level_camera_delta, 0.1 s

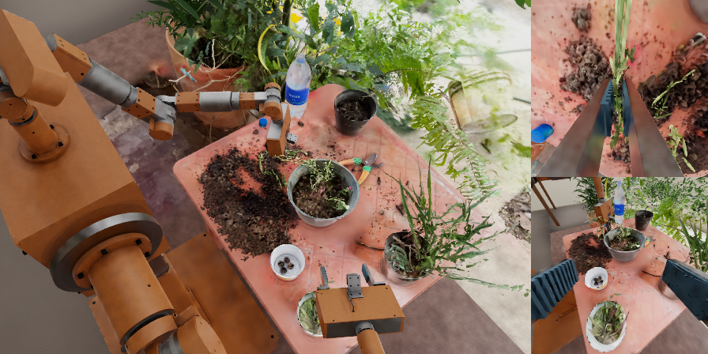R 183 892 297, -7 50 86, 100 0 8, 88. L 63 1123 804, 14 99 -3, -20 0 -98, 8. Camera 1189, 0 85 53, 100 0 0

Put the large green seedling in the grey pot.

R500500500500500500500 L503491503500494500498
